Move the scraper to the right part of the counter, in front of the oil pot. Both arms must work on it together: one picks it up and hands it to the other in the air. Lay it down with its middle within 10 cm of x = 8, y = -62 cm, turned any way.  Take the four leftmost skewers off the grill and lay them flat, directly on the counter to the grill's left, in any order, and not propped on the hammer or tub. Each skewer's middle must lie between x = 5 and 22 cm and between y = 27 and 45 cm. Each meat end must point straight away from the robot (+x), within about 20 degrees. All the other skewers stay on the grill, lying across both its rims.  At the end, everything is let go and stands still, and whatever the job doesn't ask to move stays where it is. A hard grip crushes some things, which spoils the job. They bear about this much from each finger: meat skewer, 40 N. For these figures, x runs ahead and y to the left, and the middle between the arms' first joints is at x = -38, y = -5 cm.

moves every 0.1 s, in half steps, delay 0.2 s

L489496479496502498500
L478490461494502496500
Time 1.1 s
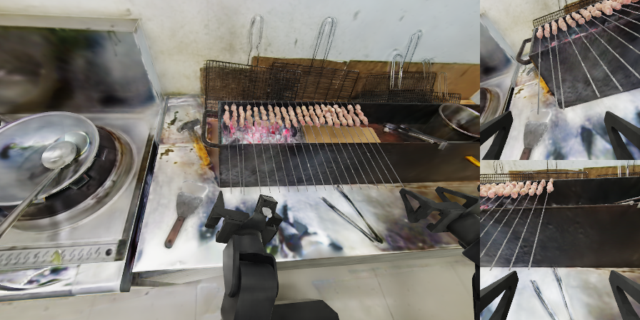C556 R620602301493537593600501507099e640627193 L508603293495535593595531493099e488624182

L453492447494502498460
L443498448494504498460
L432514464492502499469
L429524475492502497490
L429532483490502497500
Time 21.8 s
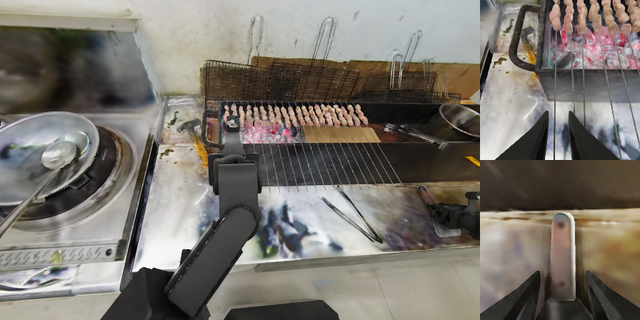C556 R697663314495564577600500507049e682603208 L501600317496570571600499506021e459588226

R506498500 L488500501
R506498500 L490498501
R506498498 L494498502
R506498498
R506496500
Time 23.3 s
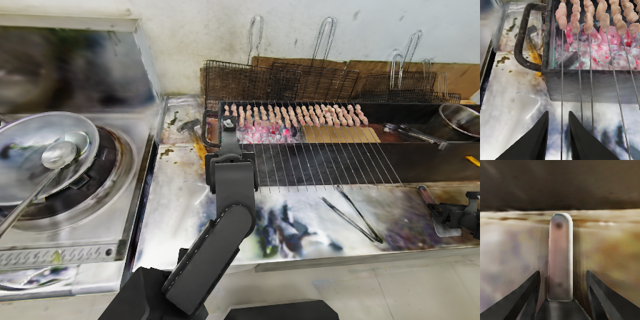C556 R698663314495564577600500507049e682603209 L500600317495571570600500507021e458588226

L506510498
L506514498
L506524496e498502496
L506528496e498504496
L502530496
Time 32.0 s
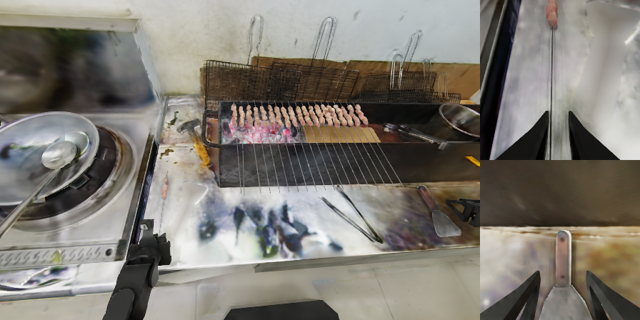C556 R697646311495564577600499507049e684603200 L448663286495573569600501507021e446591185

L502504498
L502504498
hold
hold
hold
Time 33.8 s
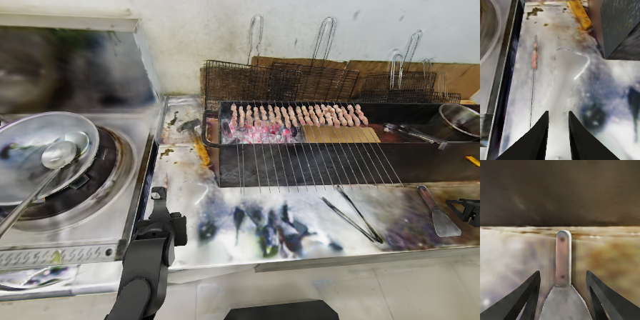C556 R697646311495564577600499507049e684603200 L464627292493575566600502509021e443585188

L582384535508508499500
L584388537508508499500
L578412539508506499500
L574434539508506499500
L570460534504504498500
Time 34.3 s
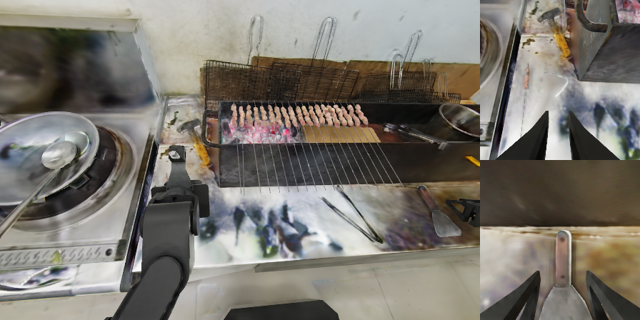C556 R697646311495564577600499507049e684603200 L478601301493573568600501509021e446585203

L568466536504504498500
L566476540
L559486544
L534494528e511482543
L531500524e508478535
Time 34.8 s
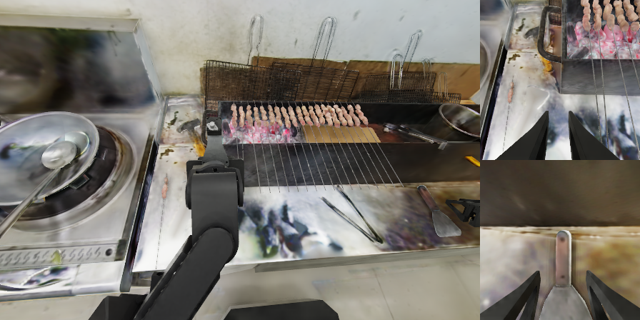C556 R697646311495564577600499507049e684603200 L494593310495571570600501507021e453586219

L525502522
L520502525
L521498519
L513508511
L501512508e494486506
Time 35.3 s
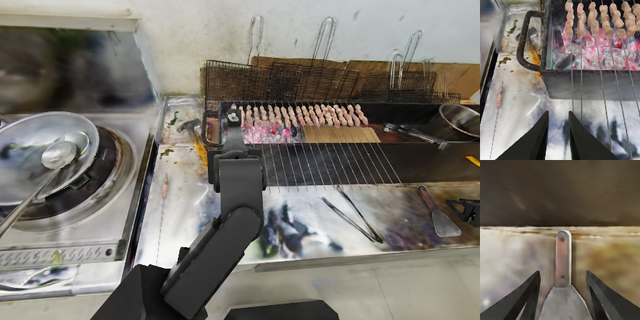C556 R697646311495564577600499507049e684603200 L502594315495572570600500507021e458585228

L502516506e494486506
L502516502
L492508505
L496510504
L498514504
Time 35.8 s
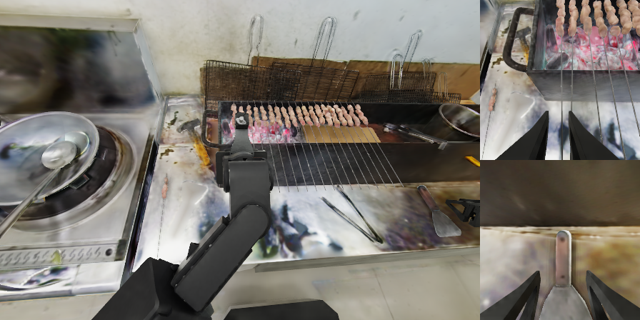C556 R697646311495564577600499507049e684603200 L505598317496571570600500506021e459585230

L500516502
L502510500e496494500
L502506498e494492502
L502506496
L494496500
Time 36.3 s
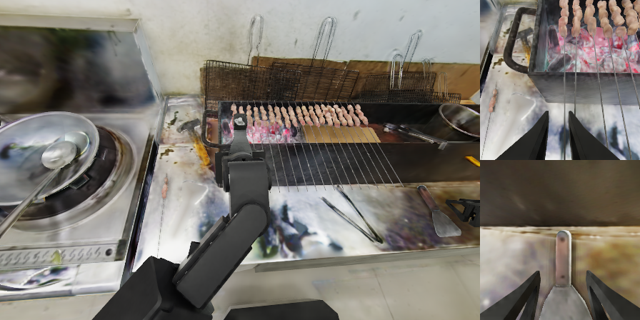C556 R697646311495564577600499507049e684603200 L505600318495571570600501507021e460585230

L494496500
L494496500
L496496500
L494494502
L494496500
L494496500
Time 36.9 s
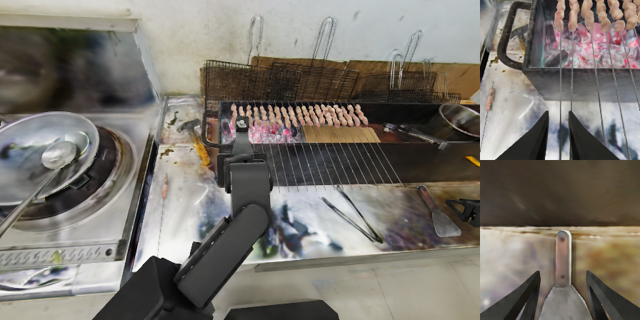C556 R697646311495564577600499507049e684603200 L506601318496571570600500506021e460585230

L494498500
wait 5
L500502500
L498506500502502500500
L498510500
L498518496
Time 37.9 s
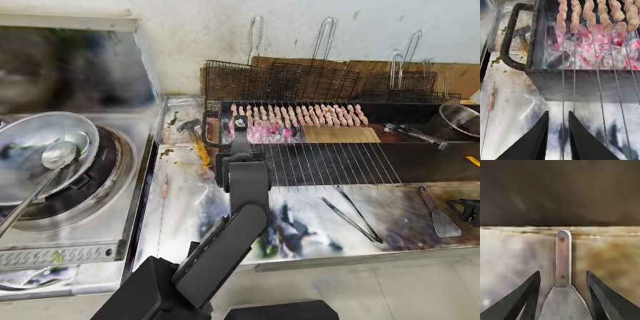C556 R697646311495564577600499507049e684603200 L505600318495571570600500506021e459584230

L500520496
L500528496
L500532494
L500534494
L500534494
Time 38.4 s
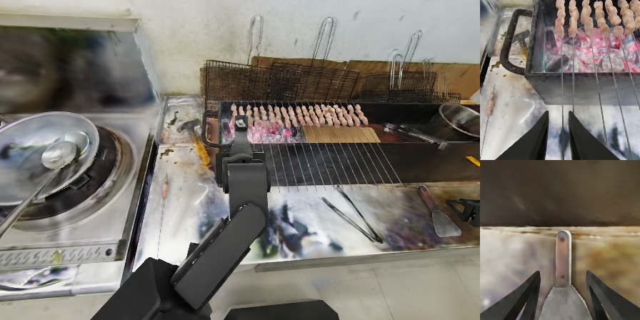C556 R697646311495564577600499507049e684603200 L505600319496569572600501505021e459585230

L500534494
L502528494
L502522496
L504518496
L504518496
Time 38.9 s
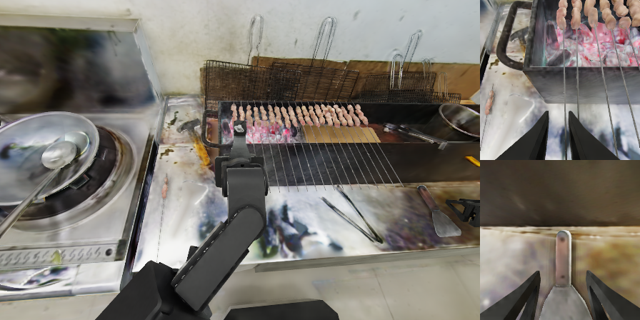C556 R697646311495564577600499507049e684603200 L504603318495569572600501506021e459586229

L504516496
L504516496
L502514498
L502508498
L504502500
L506500500
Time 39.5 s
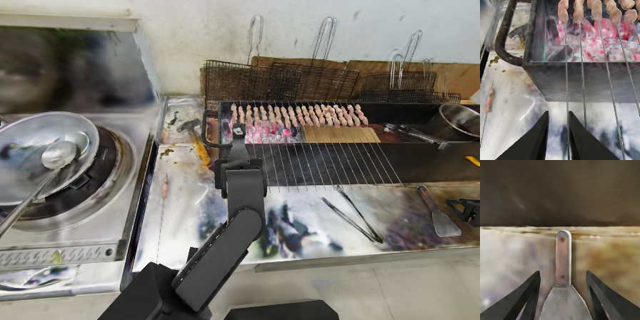C556 R697646311495564577600499507049e684603200 L504605318495570571600501506021e459586228

L506500500
L504500500
hold
hold
hold
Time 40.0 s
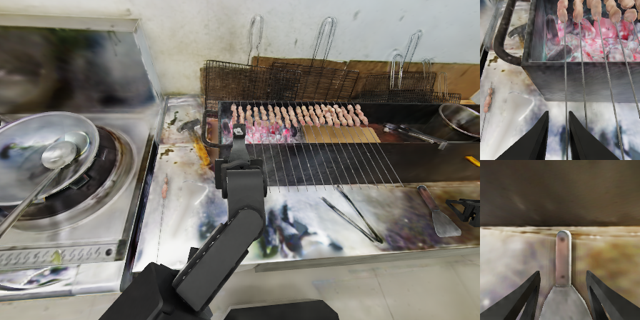C556 R697646311495564577600499507049e684603200 L504605318495570571600501506021e459587228

L502500500500500500485
L502500500500500500485
L502500500500500500494
hold
hold
hold
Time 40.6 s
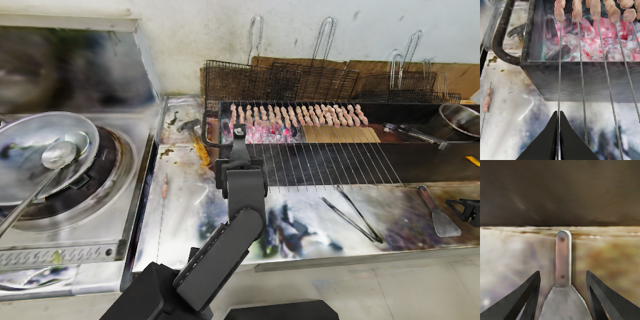C556 R697646311495564577600499507049e684603200 L505606318495570571600500506002e459587228

L500500500500500500496
hold
hold
hold
hold
L498486500
